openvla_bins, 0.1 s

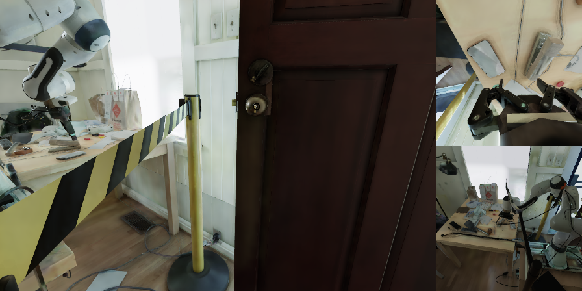R -720 -39 1055, 10 87 49, -68 -30 67, 87. Camera 325, -1 -96 -28

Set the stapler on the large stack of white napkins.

124 127 131 128 130 129 255
